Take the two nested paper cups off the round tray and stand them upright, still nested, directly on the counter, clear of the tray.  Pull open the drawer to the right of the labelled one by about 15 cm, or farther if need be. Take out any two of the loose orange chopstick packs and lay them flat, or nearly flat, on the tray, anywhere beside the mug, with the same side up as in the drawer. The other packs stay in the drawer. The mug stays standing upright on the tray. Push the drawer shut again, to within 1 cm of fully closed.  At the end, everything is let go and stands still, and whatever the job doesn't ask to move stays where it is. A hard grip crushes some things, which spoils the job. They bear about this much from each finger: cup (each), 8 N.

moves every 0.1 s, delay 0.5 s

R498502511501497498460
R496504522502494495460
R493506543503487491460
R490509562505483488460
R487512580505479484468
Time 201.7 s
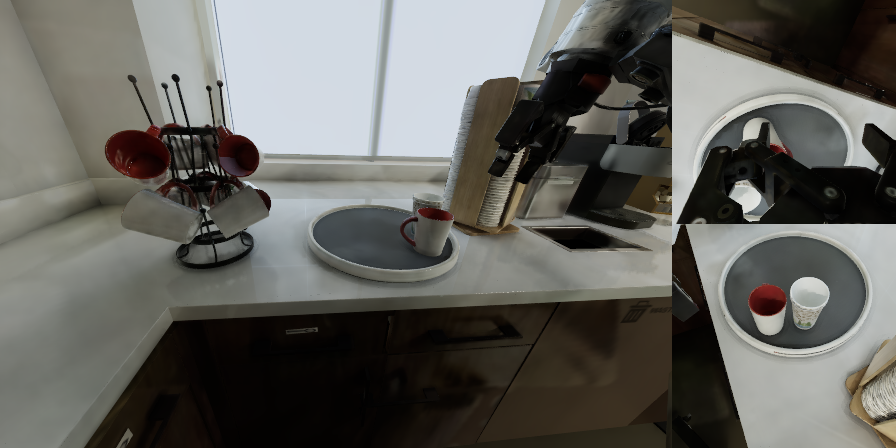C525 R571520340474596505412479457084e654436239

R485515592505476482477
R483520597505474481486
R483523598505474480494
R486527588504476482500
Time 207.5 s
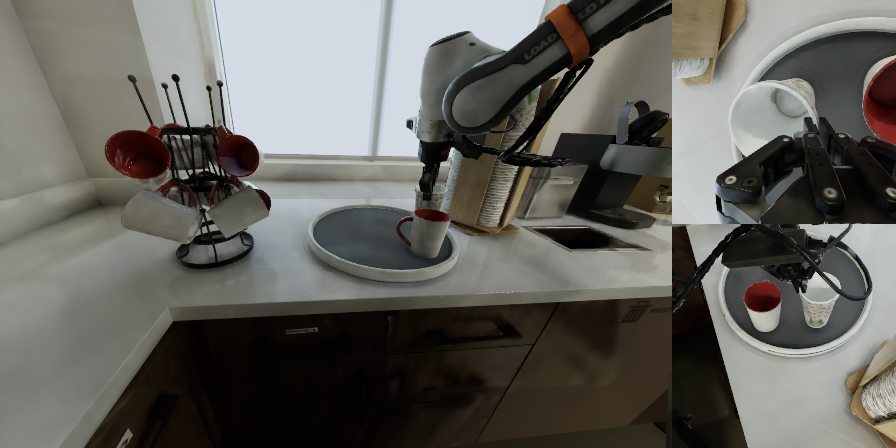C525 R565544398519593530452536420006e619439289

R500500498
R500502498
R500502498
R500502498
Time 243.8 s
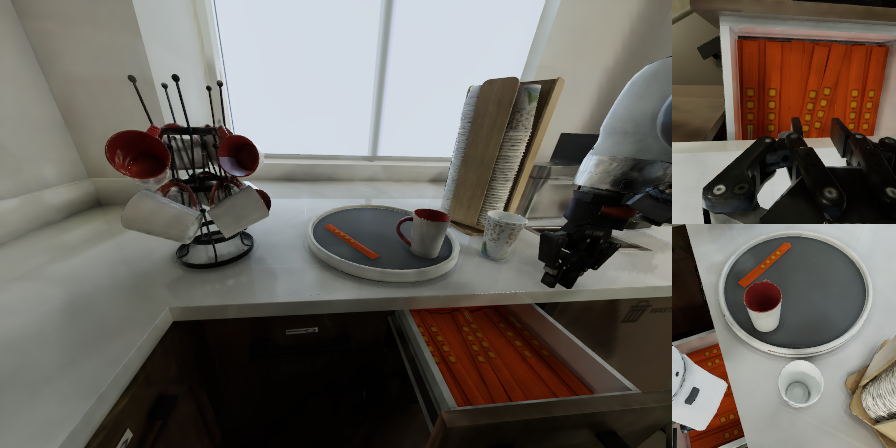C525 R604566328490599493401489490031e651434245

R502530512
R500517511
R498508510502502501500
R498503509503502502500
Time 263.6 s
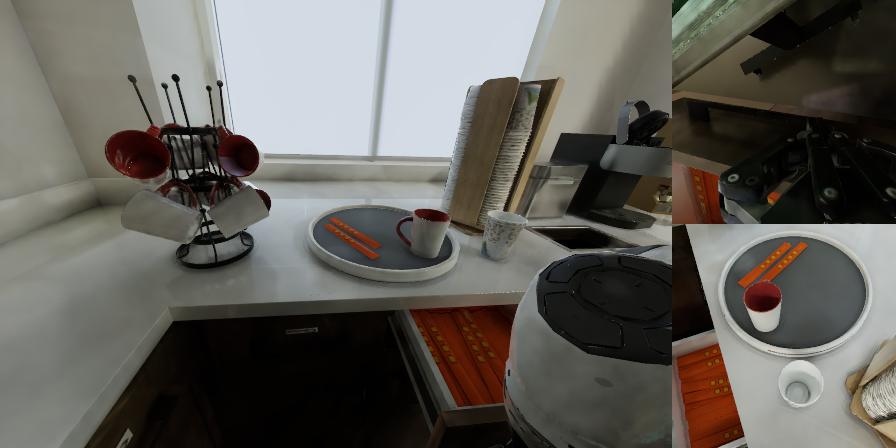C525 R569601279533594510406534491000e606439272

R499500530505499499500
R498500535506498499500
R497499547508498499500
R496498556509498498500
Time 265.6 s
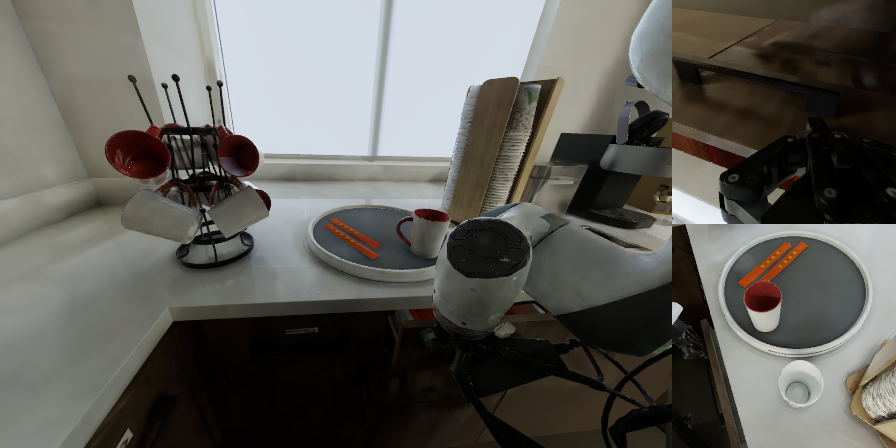C525 R564602328530588538407536490000e601445285

R500496521
R500496516
R501496512
R501496509500498498500
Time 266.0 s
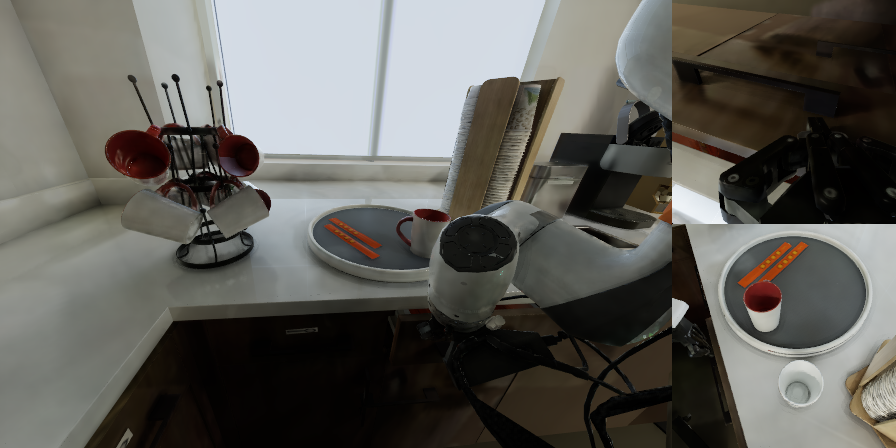C525 R563602332530587539407536492000e600445286

R501496508
R501496506
R501497504
R501498502
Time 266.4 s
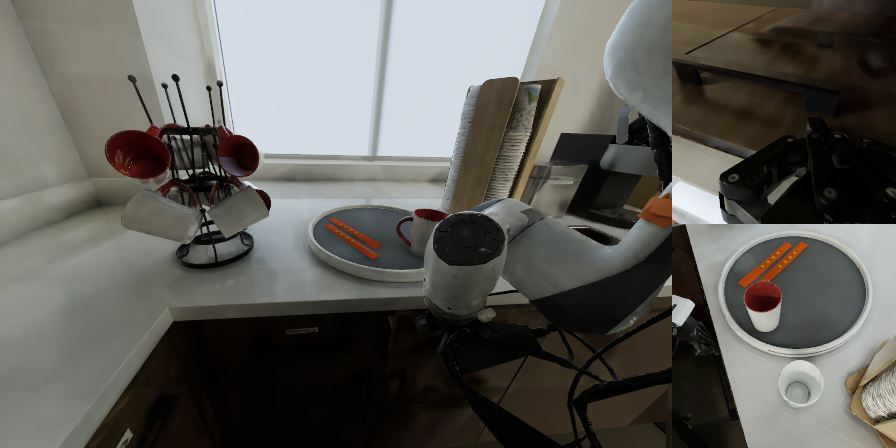C525 R563602336530587540407536493000e600446287

hold
R501499498
R501499497
R501499497
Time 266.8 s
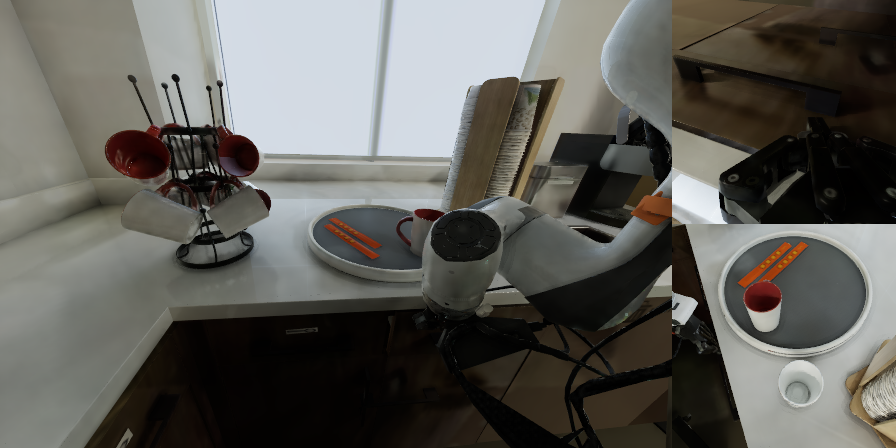C525 R563602338530587540407537491000e600446287

R501499497
R500500497
R500500497
R500500497
R500500497
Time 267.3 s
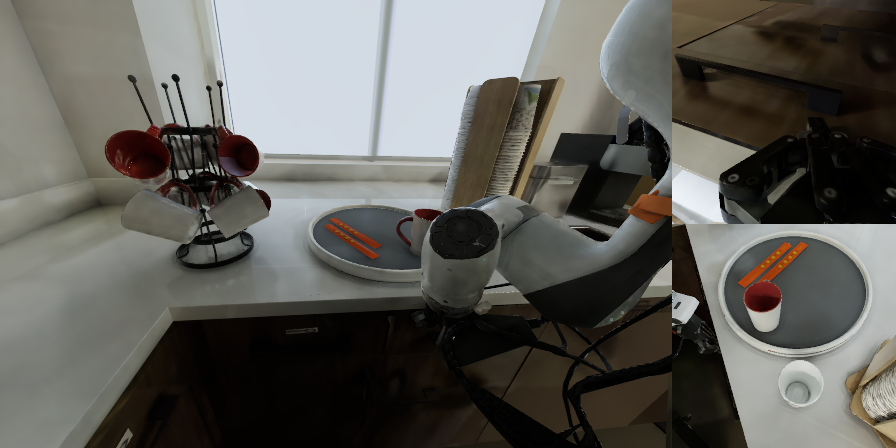C525 R563601339531586540408537491000e600446287

R501498488498501501500
R501497478497501503500
R502483467495502505540
R504470459492502507540
R505458459491502509540
R506450464491501509540
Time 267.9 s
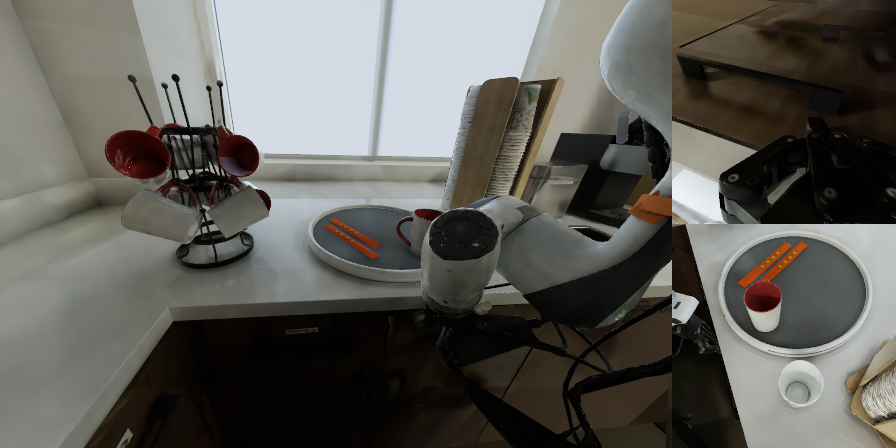C525 R563601339531586540408538491000e600446287

R507455472493500509540
R508464478494500507540
R509478486496500505540
R509489490498500503540
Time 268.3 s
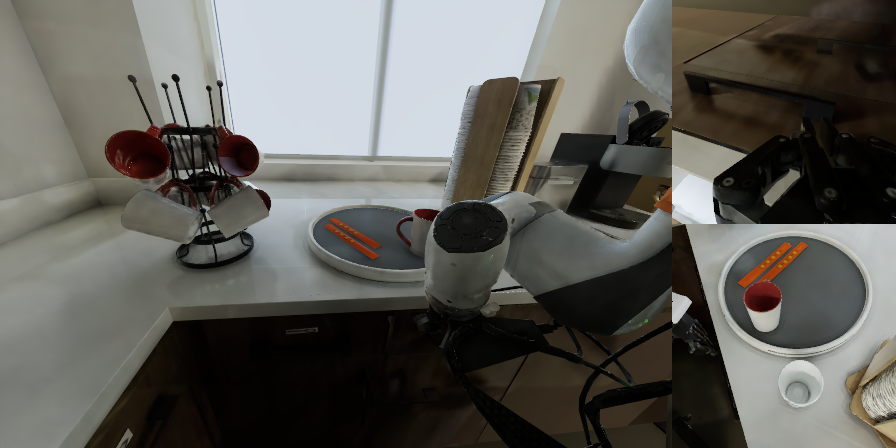C525 R563598332530588536407535492015e604443284

R507497494499500502532
R506500495499500501524
R504501496499500501516
R503500497499500502507
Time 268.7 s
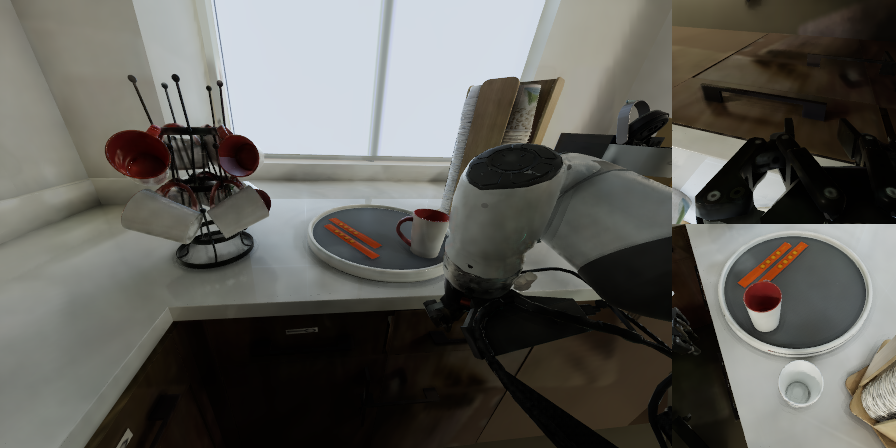C525 R562586325525592529404528492048e616436276

R502500497
R501499498
R499500498
R498500499
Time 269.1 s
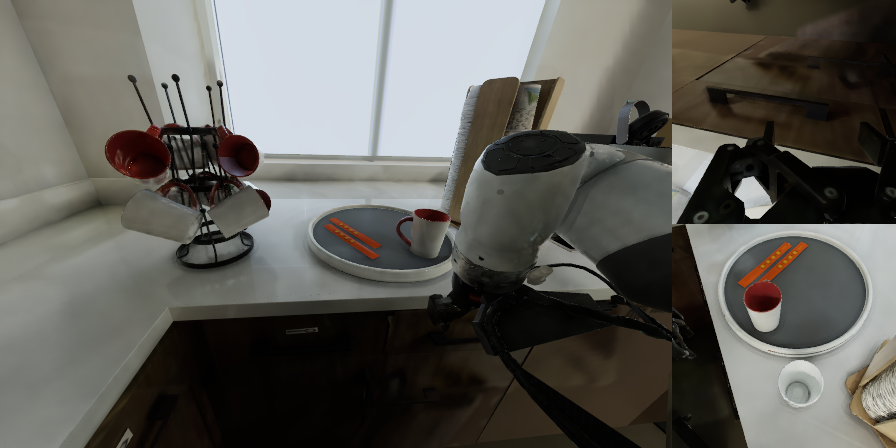C525 R564584324524593529404527492081e619435273

R498500499
hold
hold
hold
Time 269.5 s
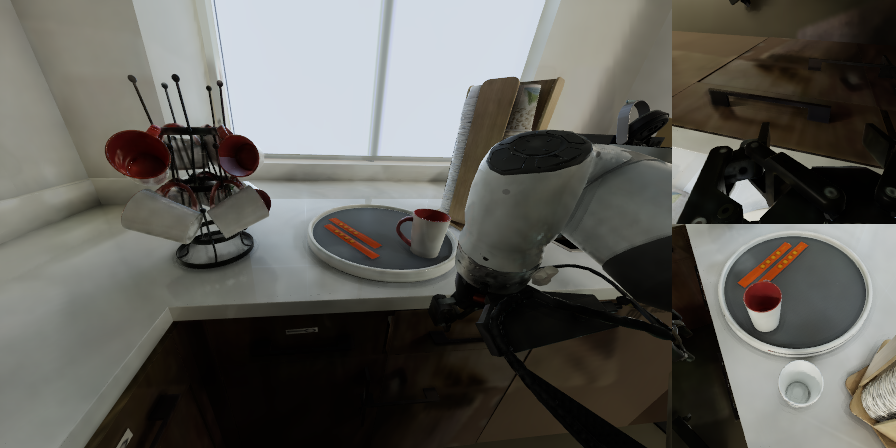C525 R565584323523593528404527492084e620434273

hold
hold
hold
hold
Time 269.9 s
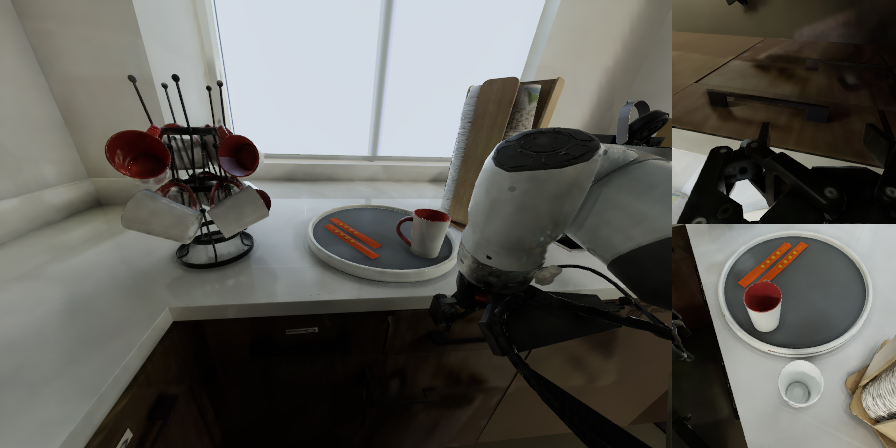C525 R564584323522593528404525491084e620434273

hold
hold
hold
hold
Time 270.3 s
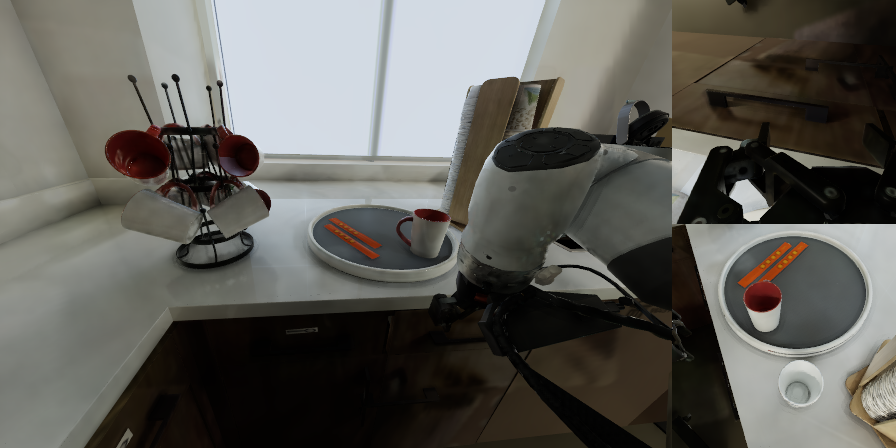C525 R564584323522593528404525491084e620434273

hold
hold
hold
hold
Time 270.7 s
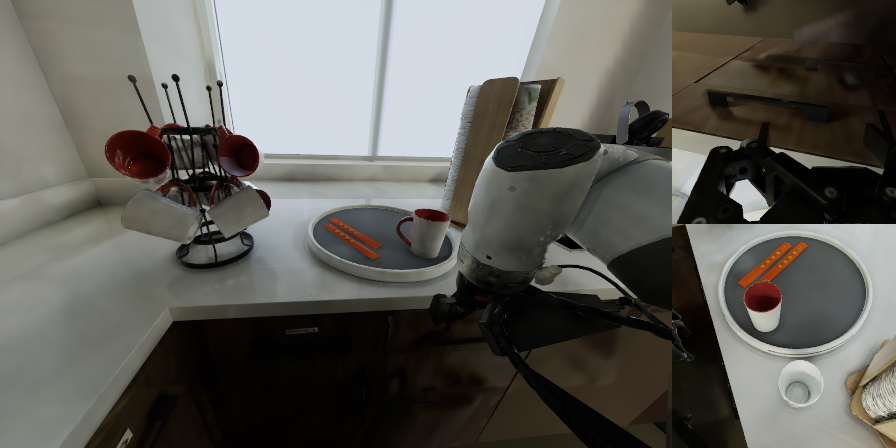C525 R564584323522593528404525491084e620434273

done
